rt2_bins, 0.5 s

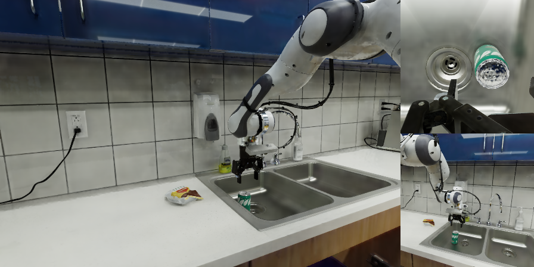R 667 -62 35, 0 0 -100, -2 100 0, 88. Camera -46 459 373, 91 -38 -13, -39 -92 -3

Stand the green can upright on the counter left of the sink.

0 133 133 103 133 128 129 0
